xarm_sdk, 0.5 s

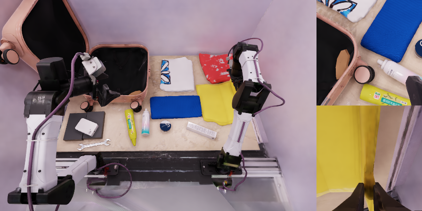R 409 -441 118, -2 -30 -95, 5 -95 30, 9. L 251 187 362, 55 -76 -36, -83 -55 -11, 90. Camera -111 11 858, 48 0 -88, 0 -100 0
right.set_servo_cartesian([409.3, -441.3, 118.3, 162.3, 2.2, 2.5])
right.set_gripper_position(85)
left.set_servo_cartesian([250.9, 187.1, 361.9, -163.4, -68.1, -71.9])
left.set_gripper_position(850)

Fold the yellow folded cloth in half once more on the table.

right.set_servo_cartesian([399.2, -327.2, 128.1, 144.0, 0.8, -1.0])
right.set_gripper_position(0)
left.set_servo_cartesian([250.9, 187.0, 362.0, -163.4, -68.1, -71.9])
